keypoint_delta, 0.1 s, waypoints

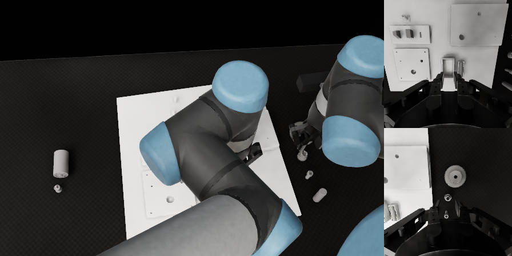R 264 687 357, 0 100 0, 99 0 16, 33. L 65 661 283, 0 100 0, 99 0 17, 23. Camera 760, 0 87 50, 100 0 0

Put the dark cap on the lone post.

R500501499505500501496499500 L496498500501500499501500500
